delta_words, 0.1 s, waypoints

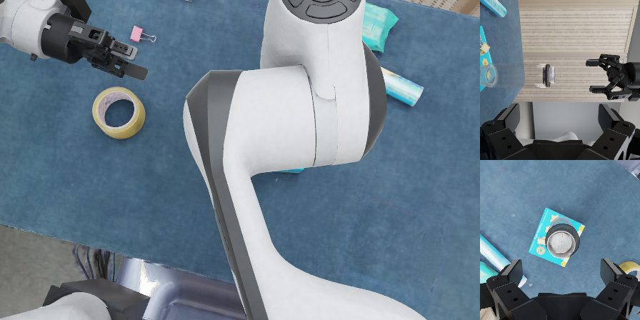R 67 720 221, 0 100 0, -93 0 -36, 85. L -169 806 319, 94 0 -35, 0 -100 0, 85. Camera 1086, 0 98 19, 100 0 0

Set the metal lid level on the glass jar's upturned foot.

R left 2 tipaway 0 close 1 L right 0 tipaway 0
